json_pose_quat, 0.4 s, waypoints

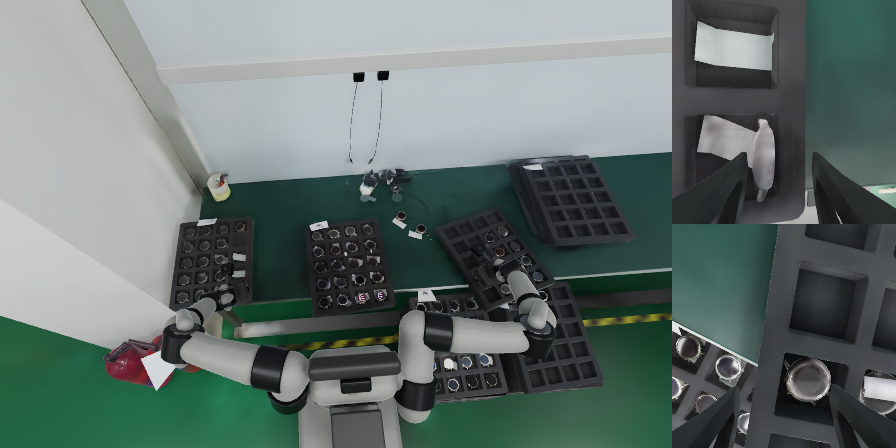R 337 -522 71, 25 16 -95, 47 -88 -2, 57. L 369 361 44, 44 -20 -87, 2 -97 23, 41. Camera -90 33 1316, 49 -3 -87, -9 -100 -1
{"right": {"position": [0.337, -0.522, 0.071], "rotation": [0.046, -0.960, -0.236, -0.144], "gripper": 0.057}, "left": {"position": [0.369, 0.361, 0.044], "rotation": [0.112, 0.967, 0.036, 0.226], "gripper": 0.041}}

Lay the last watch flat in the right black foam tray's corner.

{"right": {"position": [0.355, -0.423, 0.107], "rotation": [0.072, -0.916, -0.330, -0.219], "gripper": 0.058}, "left": {"position": [0.366, 0.374, 0.032], "rotation": [0.111, 0.967, 0.039, 0.225], "gripper": 0.016}}
